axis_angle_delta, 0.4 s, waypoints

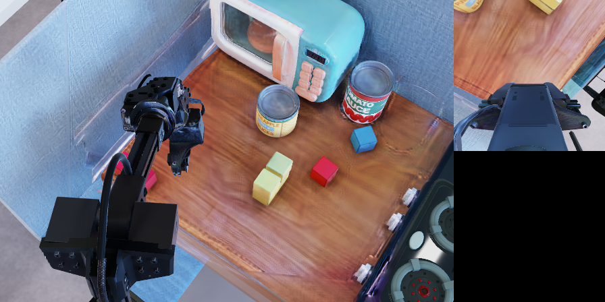R 265 160 76, 4 -8 -100, -81 -58 2, 38. Camera 6 -122 848, 35 27 -90, 62 -79 0

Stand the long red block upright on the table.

position: -4.6 5.8 -0.9; rotation: -0.09 -0.05 -0.99 26.8; gripper: 3.8
